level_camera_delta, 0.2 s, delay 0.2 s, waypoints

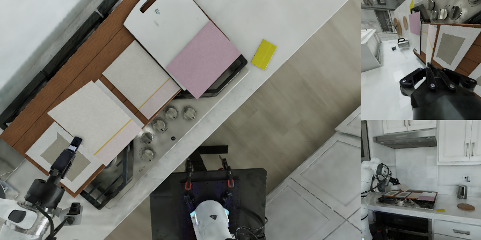R -255 544 -145, 37 49 79, -36 86 -36, 2. Camera 759, 4 99 -16, 100 -4 0

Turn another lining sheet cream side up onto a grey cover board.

R495514507504504496498
